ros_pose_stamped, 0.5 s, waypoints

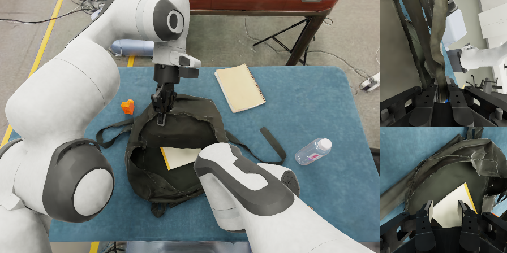R 371 -62 118, 26 45 -85, 10 86 49, 40. L 507 70 240, -78 13 -62, -56 32 77, 8. Camera 216 -19 861, 39 1 -92, 1 -100 -1
right_pose: {position: {x: 0.3712, y: -0.0616, z: 0.1182}, orientation: {x: 0.081, y: 0.959, z: 0.247, w: 0.116}}
right_gripper: {position: 0.0397}
left_pose: {position: {x: 0.5073, y: 0.0699, z: 0.2399}, orientation: {x: 0.500, y: -0.748, z: -0.300, w: 0.318}}
left_gripper: {position: 0.0084}

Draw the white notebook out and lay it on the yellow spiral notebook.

right_pose: {position: {x: 0.4125, y: 0.0060, z: 0.0888}, orientation: {x: 0.040, y: 0.959, z: 0.211, w: 0.184}}
left_pose: {position: {x: 0.5188, y: 0.0692, z: 0.2349}, orientation: {x: 0.493, y: -0.752, z: -0.308, w: 0.312}}
left_gripper: {position: 0.0002}
